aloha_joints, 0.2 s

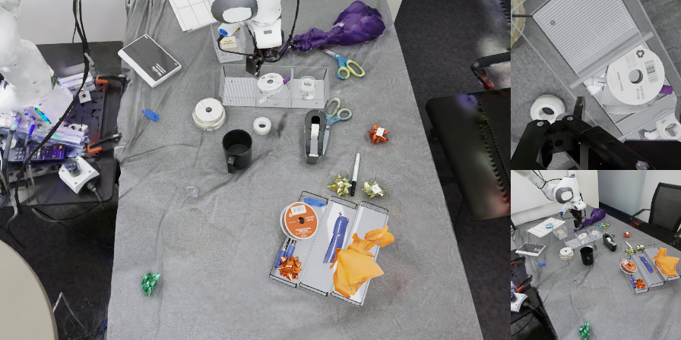R joints 5 32 0 -108 -4 142 48, 644 56 118, 3 -2 -100, 66 75 1, 87. Camera 561 -820 1161, 3 46 -89, 100 -6 0
[0.088, 0.562, 0.003, -1.876, -0.064, 2.476, 0.833, 0.99]

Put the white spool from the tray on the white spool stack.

[0.105, 0.695, -0.006, -1.719, -0.013, 2.416, 0.956, 1.00]
